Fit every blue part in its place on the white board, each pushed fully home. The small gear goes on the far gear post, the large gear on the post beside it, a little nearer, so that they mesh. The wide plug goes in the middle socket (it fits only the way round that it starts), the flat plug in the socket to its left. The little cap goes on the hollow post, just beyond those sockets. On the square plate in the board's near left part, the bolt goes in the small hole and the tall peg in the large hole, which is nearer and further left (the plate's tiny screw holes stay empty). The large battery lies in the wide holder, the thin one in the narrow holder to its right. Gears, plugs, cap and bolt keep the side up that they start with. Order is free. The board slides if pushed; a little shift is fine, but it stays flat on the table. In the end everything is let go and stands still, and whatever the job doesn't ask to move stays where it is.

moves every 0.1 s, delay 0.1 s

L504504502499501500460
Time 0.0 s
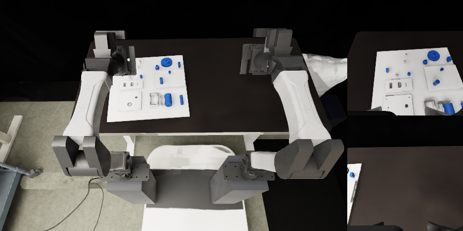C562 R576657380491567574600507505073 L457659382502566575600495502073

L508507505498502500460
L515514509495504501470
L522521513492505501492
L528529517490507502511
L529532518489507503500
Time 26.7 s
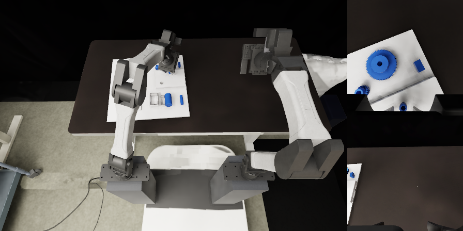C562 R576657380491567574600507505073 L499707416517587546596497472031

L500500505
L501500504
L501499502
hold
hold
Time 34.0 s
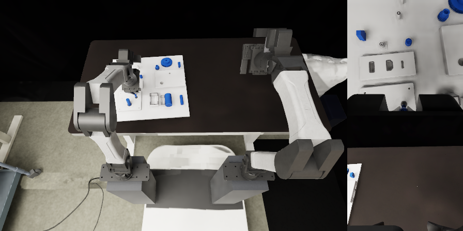C562 R576657380491567574600507505073 L459704384502591542600497502010

L501513497495500500491
L501514497495500500491
L501514497495500500491
L501513497496500500491
L501511498496500500491
L501511498496500500491
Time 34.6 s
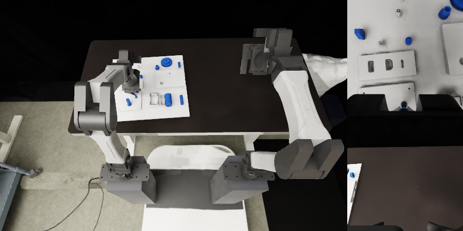C562 R576657380491567574600507505073 L459705384502591541600497502010

L501511498496500500491
L501510498496500500491
L501508498
L501507498
L501507498
L501506500
L501506502498500500491
L501505504
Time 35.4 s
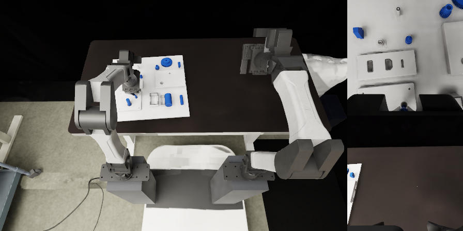C562 R576657380491567574600507505073 L459706384502591540600497502010

L501504504499500500491
L501503505500500500491
L501501506
L500499505
L500499505
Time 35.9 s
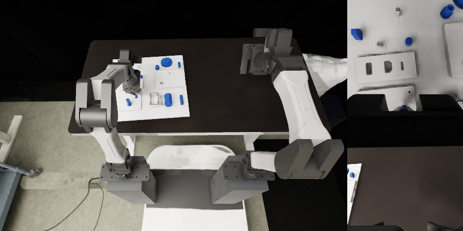C562 R576657380491567574600507505073 L459707385502592540600497502010

L500499504503500499491
L501500502505500499491
L501501500507500500491
L501502499508500499491
L500503498508500499491
L500504497508500499491
L501506497505500500491
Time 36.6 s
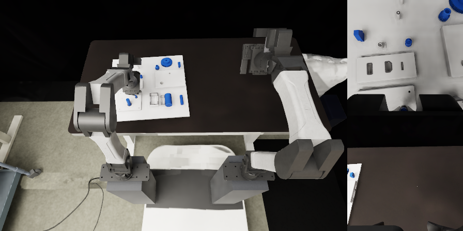C562 R576657380491567574600507505073 L459707385503588548600496501010

L501507497
L501504498
L500504498
L500504498
L500504498
L500504498
L500504498
L500504498
L500504498
L500499500501500500491
L500494501
L500495501502500500518
L500495501502500500518
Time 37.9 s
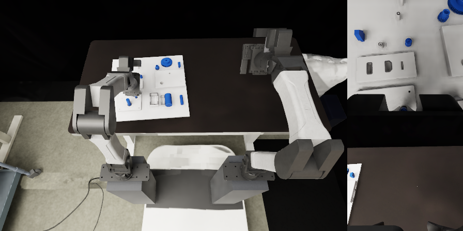C562 R576657380491567574600507505073 L459708384503587550600496501010

L500495501502500500517
L500495501
L500495501
L500495501
L500495501
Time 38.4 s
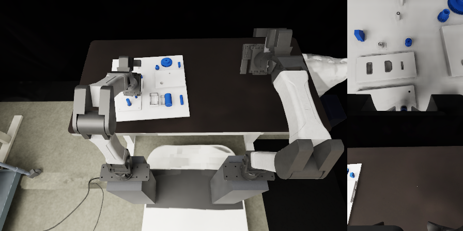C562 R576657380491567574600507505073 L459708384503587550600496501026

L500495501
L499491500
L499487499500499500500
L498482499
L497477499
